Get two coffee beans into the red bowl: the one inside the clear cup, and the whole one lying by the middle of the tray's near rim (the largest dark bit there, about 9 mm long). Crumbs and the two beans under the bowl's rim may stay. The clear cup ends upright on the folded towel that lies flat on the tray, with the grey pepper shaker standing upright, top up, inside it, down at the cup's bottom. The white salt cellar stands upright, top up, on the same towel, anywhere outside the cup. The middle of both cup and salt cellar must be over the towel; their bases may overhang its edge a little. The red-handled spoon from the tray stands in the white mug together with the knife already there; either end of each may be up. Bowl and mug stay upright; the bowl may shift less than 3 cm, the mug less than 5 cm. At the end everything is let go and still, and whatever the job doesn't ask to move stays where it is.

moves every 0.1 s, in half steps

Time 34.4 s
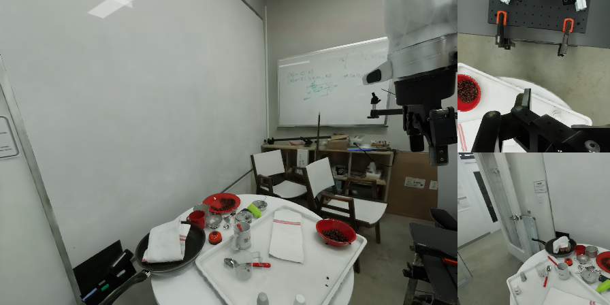C515 R595534338518598495454504411084e690449292

R496520509500502500460
R493542521502504502460
R487582540503510505460
R483612560503514507460
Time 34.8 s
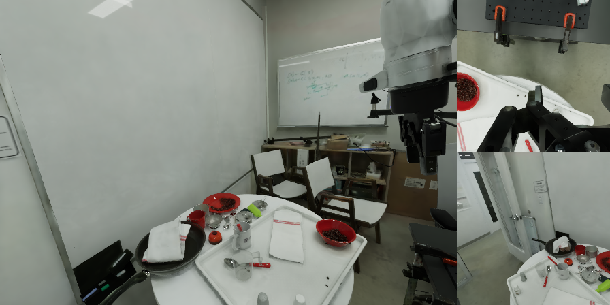C515 R594538339517598495454504411063e689448293

R481636574505518507460
R482646580505520505469
R480652582505520505478
R478652581505522503487
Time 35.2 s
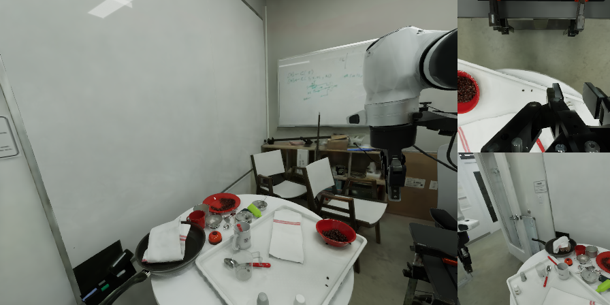C515 R590561350511599496445502416024e675443299

R477652583505522503500
R475654583505520503500
R475656585503520505500
R475658585503520505500
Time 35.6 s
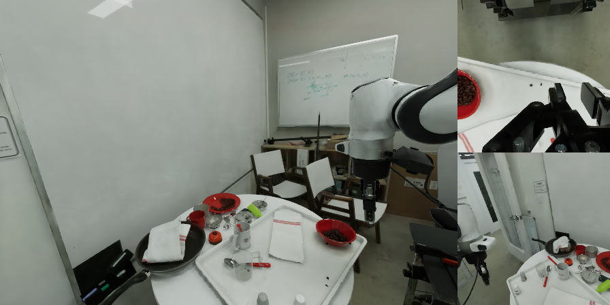C515 R587582360507600497438502422022e656440313

R475660585503520505500
R470660588503520503500
R468660589503520503500
R465664591505522505500
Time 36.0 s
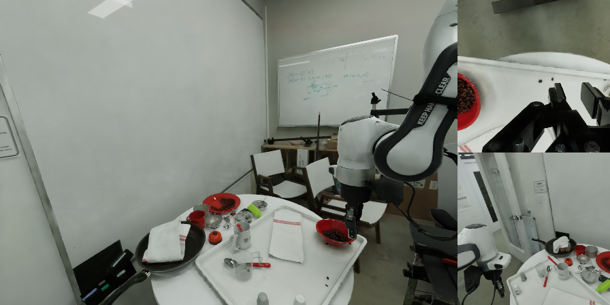C515 R585603371503600498431501428022e635446331

R465666591505520505500
R466668589505520505500
R468662577503518505500
R471656567503516505500
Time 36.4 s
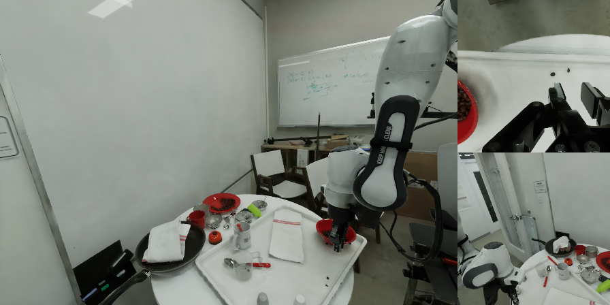C515 R582625381501600500425501434022e618461349

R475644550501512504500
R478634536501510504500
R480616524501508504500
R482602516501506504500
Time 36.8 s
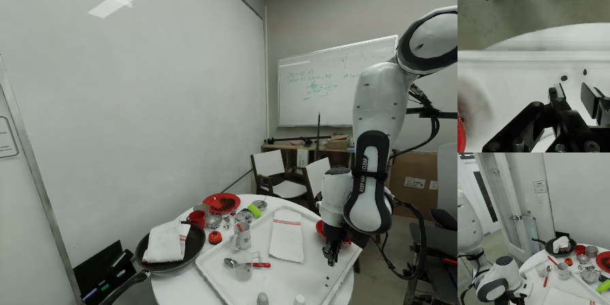C515 R581644385501600500423501436022e608477359

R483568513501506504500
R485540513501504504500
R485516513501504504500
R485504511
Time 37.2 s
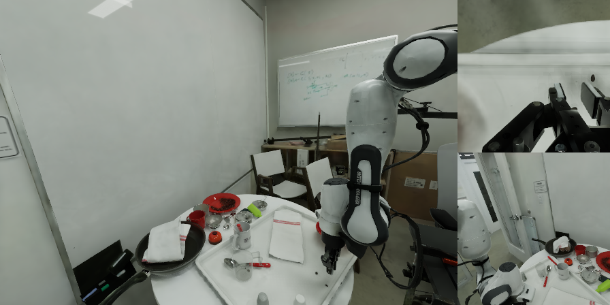C515 R581651385501600500423500436022e605484362

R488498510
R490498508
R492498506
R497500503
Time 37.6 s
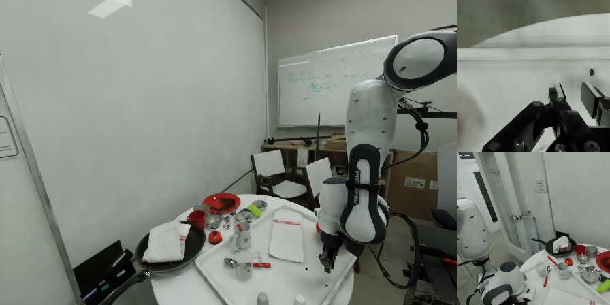C515 R579650386499600500422500437022e606484363

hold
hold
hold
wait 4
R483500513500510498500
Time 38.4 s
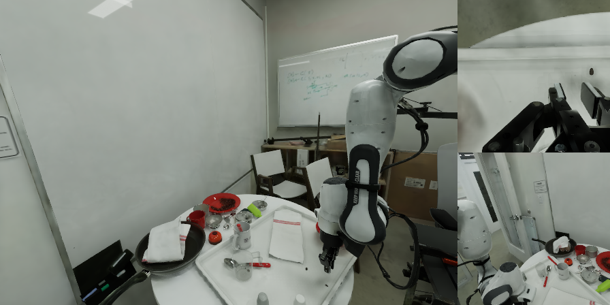C515 R579651387499600500422499438022e606484363

R466498525500520498500
R442500540500532498500
R428500547498538498500
R426502545497538497500
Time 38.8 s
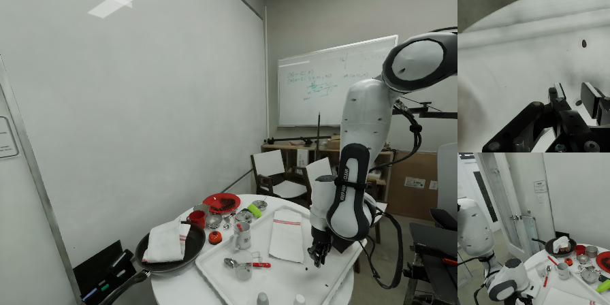C515 R572650393497600502413499451022e605485362

R431504542497536497500
R455506527497524495500
R478508516497512495500
R495508505497504493500
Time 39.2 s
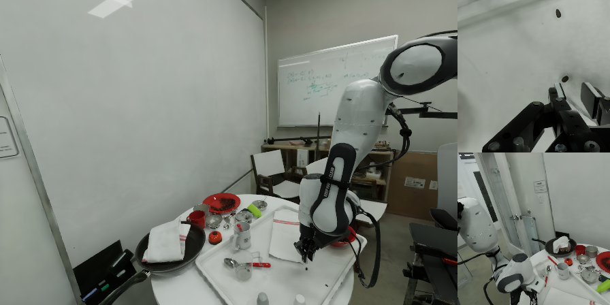C515 R564650397497600501408498462022e603487361

R503506503499502494500
R506504501499500494500
R504500501
hold
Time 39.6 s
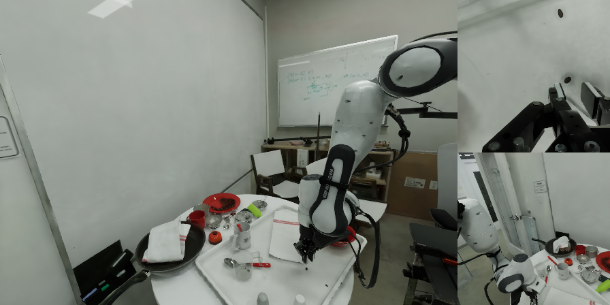C515 R565651397498600501407499462022e602488361

hold
hold
hold
hold
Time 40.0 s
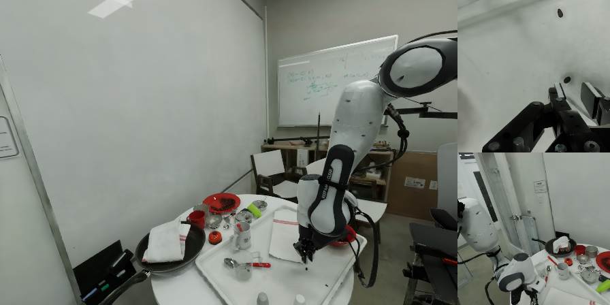C515 R565651397500600501408500462022e601488360

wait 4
R500504498
R498510500
R498514500
R496518499
R494524501
R491522502
R491524502
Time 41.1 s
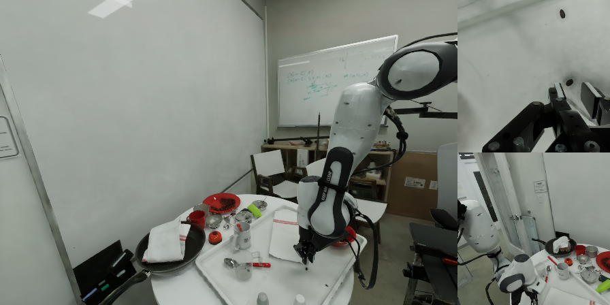C515 R565653397500600501407501462022e601490361

R491526502
R491524502
R492524500
R492526500
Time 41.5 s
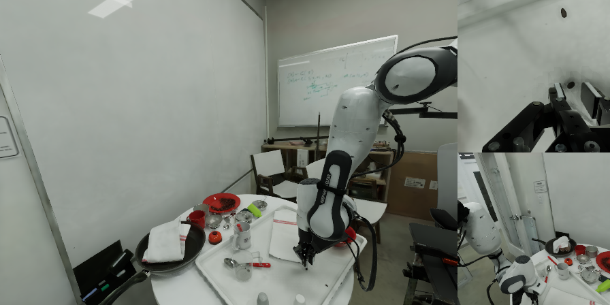C515 R565655397501600501408501462022e600492361

R492524500
R489522502
R489520502
R489518502
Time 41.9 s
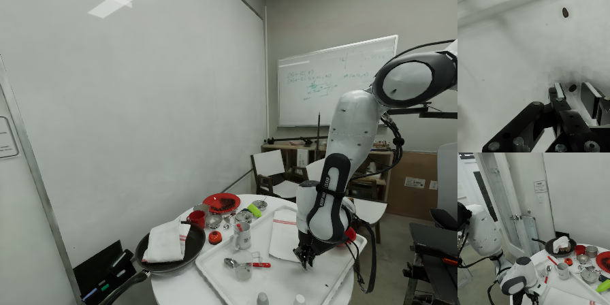C515 R565657397501600500408501462022e599494362

R489518502
R492518500
R492518500
R492518500
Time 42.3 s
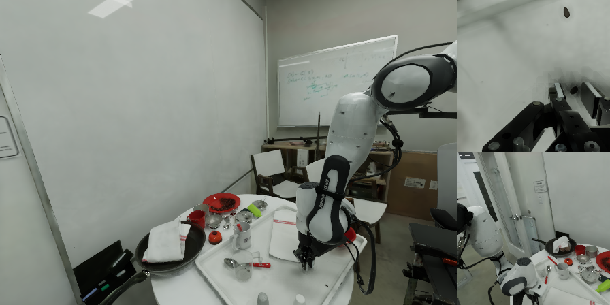C515 R565658397501600500408501462022e599495362

R489518502
R489518502
R489518502
R489520502
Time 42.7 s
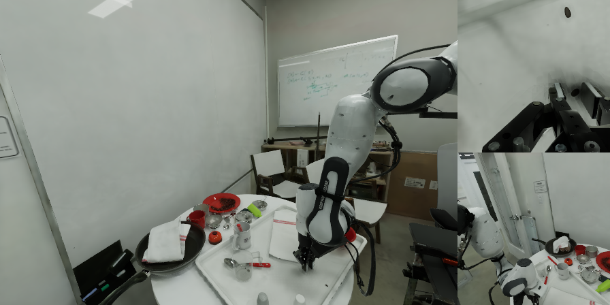C515 R565660397501600500408501462022e599496362

R489520502
R489520502
R489524502
R490526500
R492530500
R500500500500500500500
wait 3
R500500500500500500478
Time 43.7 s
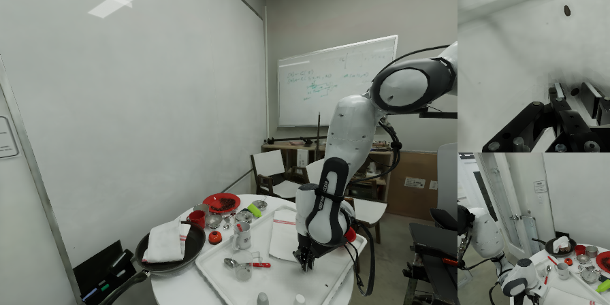C515 R565660397501600500408501462021e599496362

R500500500500500500478
R500500500500500500480
R500500498500500500489
R500500500500500500494
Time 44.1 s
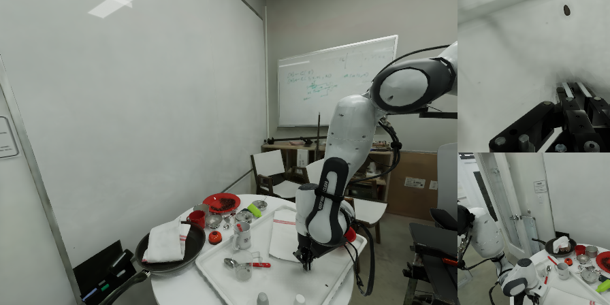C515 R565660397501600500408501462006e599496362

R500500500500500500494
R500480500500500502494
R500460500501502504494
R500434500
R503408497
R508420494
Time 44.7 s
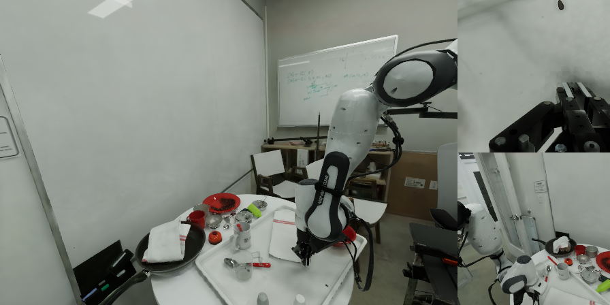C515 R563654398500600501407500463006e600492361

R510440490
R513464489
R514480491
R512488490
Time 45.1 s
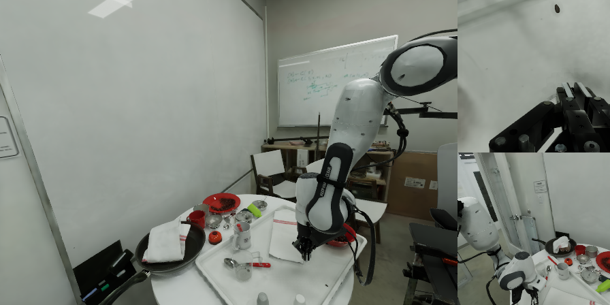C515 R564649398499600501407500463006e601487360

R510488494
R507488495
R504488499
R500492500
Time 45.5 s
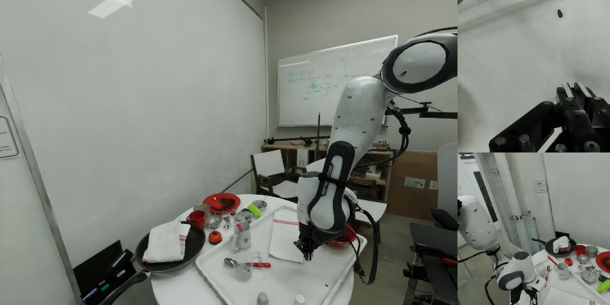C515 R565648397500600501407500463006e602486360

R498496500
hold
R497504497
R496504499
